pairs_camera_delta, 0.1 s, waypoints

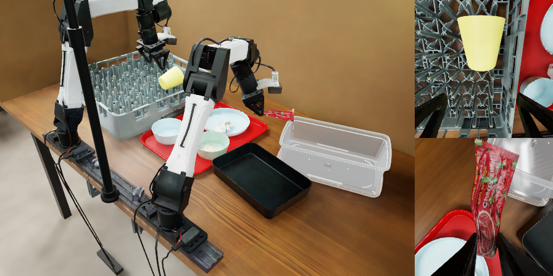R 180 -93 1147, 43 75 50, -7 57 -82, 27. L -195 -284 1272, 12 75 65, 65 44 -62, 85. Camera 711, 0 -82 -58

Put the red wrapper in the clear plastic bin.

R: position x=+25 y=-6 z=-27 rotation rx=+2.1 ry=-1.4 rz=-2.4 grip=-4 | L: position x=+0 y=+0 z=+0 rotation rx=+0.0 ry=-0.2 rz=+0.1 grip=+1
